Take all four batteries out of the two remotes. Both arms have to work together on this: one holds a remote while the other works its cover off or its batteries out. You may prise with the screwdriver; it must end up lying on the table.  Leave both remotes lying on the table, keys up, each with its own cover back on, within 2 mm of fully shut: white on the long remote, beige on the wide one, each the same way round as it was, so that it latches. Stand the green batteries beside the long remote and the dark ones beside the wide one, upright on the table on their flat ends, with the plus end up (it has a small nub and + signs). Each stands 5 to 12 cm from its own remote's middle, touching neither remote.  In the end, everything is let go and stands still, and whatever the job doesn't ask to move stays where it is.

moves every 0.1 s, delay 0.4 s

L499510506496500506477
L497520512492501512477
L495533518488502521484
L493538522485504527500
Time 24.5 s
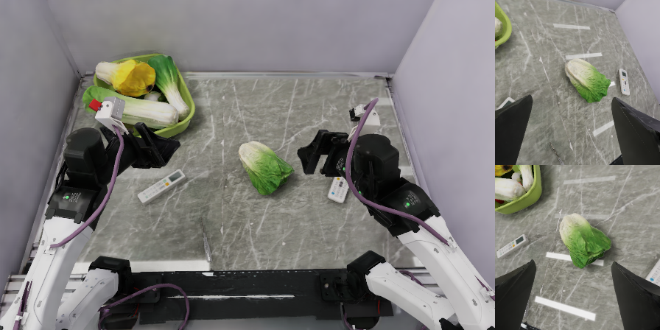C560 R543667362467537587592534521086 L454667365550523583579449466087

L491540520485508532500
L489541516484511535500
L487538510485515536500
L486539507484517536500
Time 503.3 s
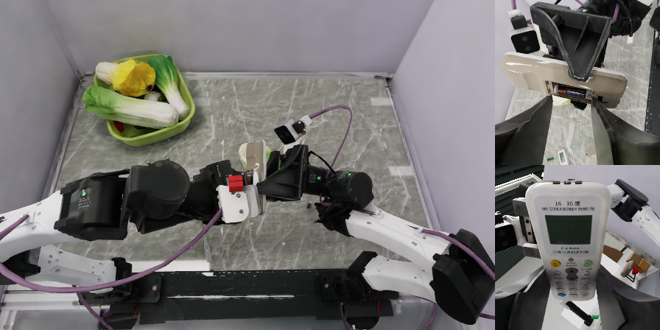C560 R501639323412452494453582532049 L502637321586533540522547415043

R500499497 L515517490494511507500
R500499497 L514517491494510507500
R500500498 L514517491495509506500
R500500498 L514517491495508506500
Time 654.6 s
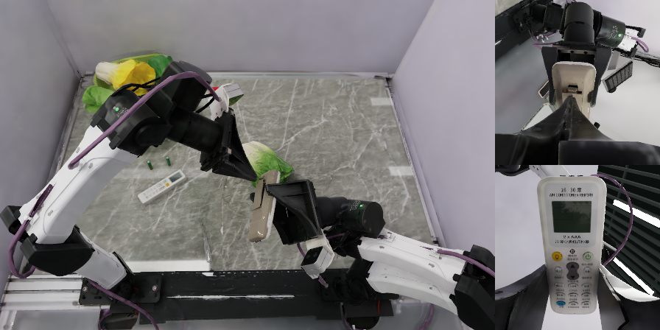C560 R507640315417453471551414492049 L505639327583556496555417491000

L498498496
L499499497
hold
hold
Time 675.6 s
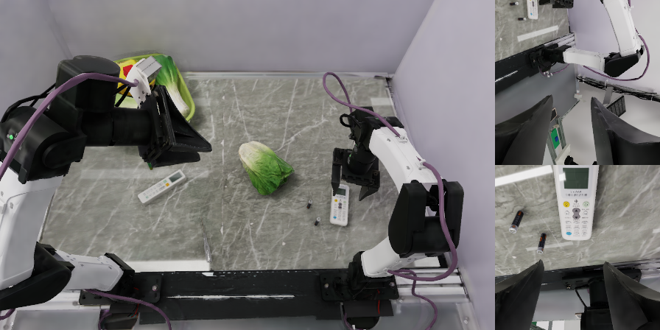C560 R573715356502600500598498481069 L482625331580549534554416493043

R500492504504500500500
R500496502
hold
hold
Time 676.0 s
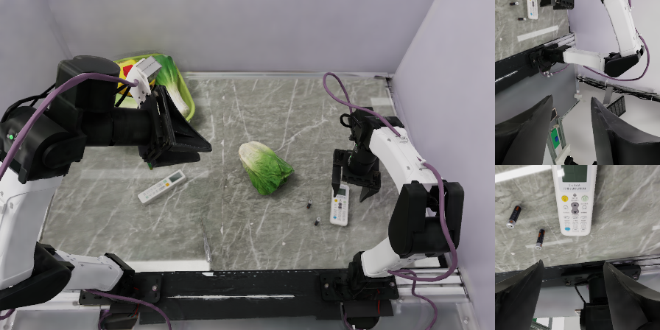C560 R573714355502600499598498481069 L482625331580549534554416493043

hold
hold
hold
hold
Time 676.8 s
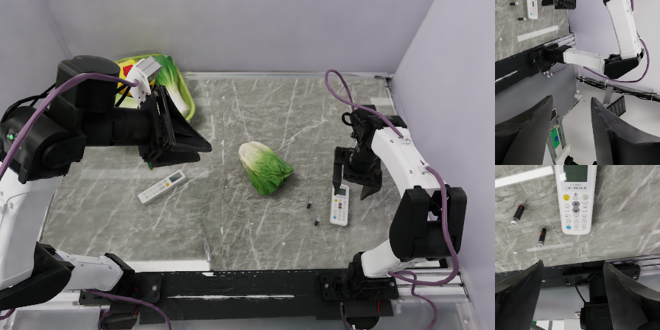C560 R573712355502600502598498481069 L482625331580549534554416493043

hold
hold
hold
hold
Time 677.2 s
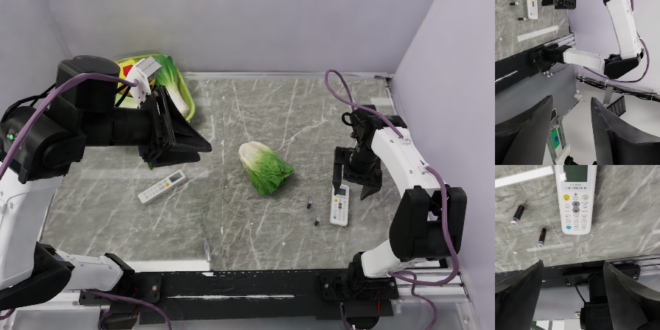C560 R573712355502600502598498481069 L482625331580549534554416493043

done
